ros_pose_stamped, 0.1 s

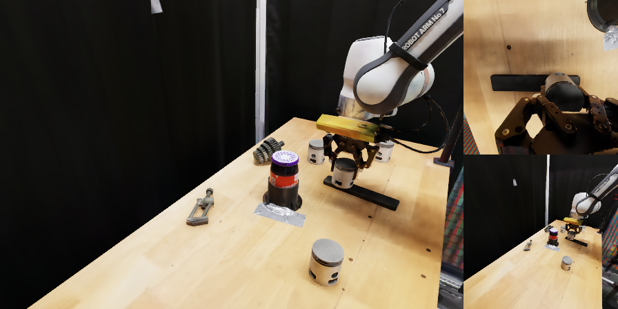R 559 -92 53, -1 1 -100, 100 -7 -1, 58. Camera 412 612 475, 53 -69 -48, -80 -60 -3
pose: {position: {x: 0.5587, y: -0.0916, z: 0.0535}, orientation: {x: -0.732, y: -0.681, z: 0.002, w: 0.006}}
gripper: {position: 0.0581}

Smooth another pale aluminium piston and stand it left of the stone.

pose: {position: {x: 0.5125, y: -0.0886, z: 0.0491}, orientation: {x: -0.731, y: -0.682, z: 0.011, w: 0.010}}
gripper: {position: 0.0175}
